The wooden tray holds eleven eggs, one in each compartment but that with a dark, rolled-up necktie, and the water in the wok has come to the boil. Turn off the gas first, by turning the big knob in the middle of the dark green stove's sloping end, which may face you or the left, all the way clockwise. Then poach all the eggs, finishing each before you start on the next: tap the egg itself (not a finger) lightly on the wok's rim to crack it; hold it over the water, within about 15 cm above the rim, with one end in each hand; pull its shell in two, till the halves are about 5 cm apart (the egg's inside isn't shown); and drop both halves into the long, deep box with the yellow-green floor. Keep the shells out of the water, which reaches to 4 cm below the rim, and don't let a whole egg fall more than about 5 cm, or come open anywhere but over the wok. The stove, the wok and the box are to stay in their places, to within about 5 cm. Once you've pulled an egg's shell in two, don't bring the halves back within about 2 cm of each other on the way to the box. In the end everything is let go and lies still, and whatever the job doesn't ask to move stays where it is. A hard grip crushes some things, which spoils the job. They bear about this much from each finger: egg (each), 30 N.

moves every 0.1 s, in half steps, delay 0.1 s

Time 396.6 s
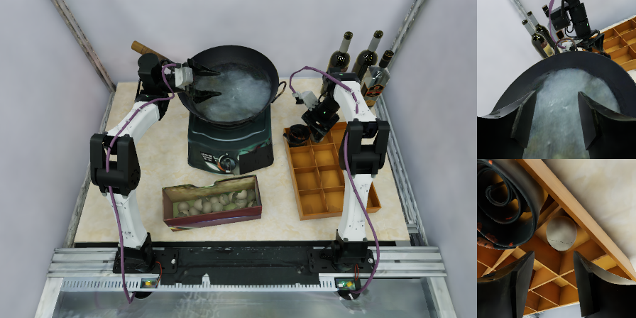C561 R567730397476597504564513575051 L482670410600498507507546412058

R506542501498506498500
R506544499498506498500
R506544501498506498500
R506540501498506498500
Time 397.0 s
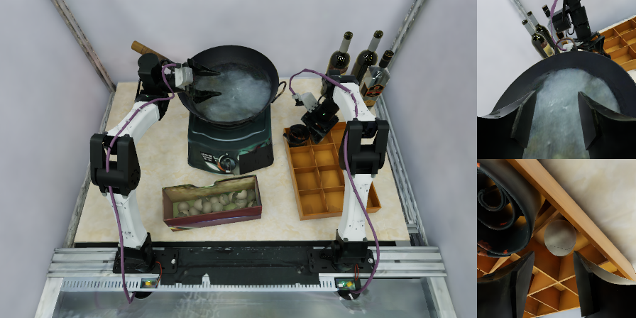C561 R567733397476597504565513575051 L482670410600498507507546412058

R506532503498506498500
R506530501498506498500
R504528499496506497500
R505528497496506497500
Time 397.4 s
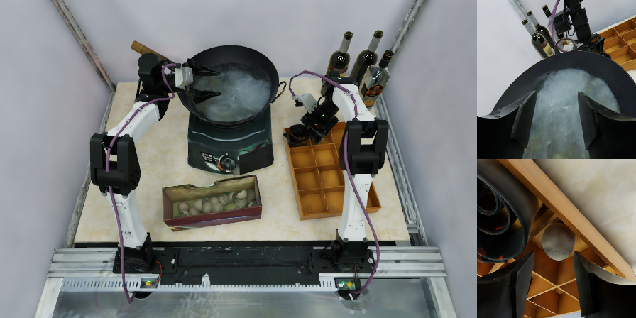C561 R567734398476597505565512575051 L482670410600498507507546412058

R505528497496506497500
R505524497496506497500
R506516499
R506506501
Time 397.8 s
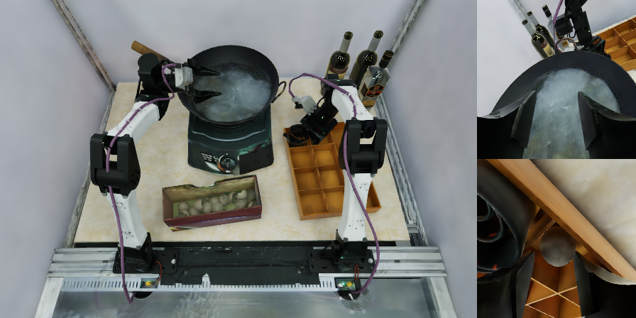C561 R567737397476597504566514574051 L482670410600498507507546412058

R504500501
R504500501
R504500501
R504500501
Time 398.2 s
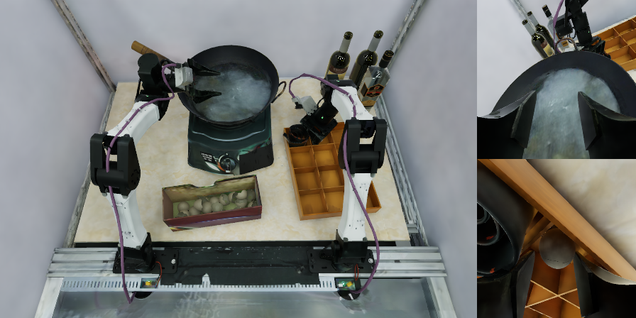C561 R567738397476597504567514573050 L482670410600498507507546412058

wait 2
R502500500500498500492
R502500500500498500492
R502498498500498500484
R496498497500498502486
R496498497498498502489
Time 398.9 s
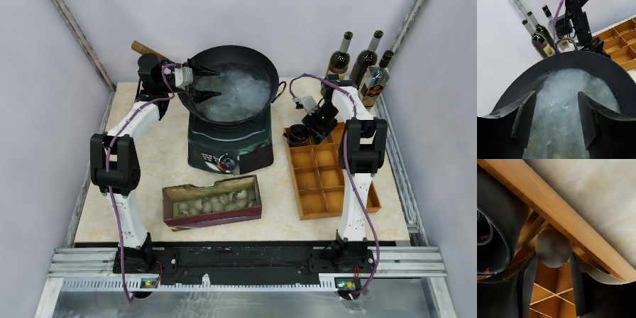C561 R569738398478597504568512573041 L482670410600498507507546412058

R496498497498498502492
R496498497500498502492
R496484499
R496470499
